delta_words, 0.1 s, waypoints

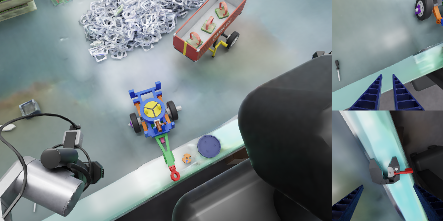R 533 828 414, 0 100 0, 10 0 -99, 103. L -222 746 96, -1 97 26, 100 0 6, 23. Camera 918, 0 94 35, 100 0 0

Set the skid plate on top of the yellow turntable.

R near 1 ccw 1 open 1 L left 1 tipaway 0
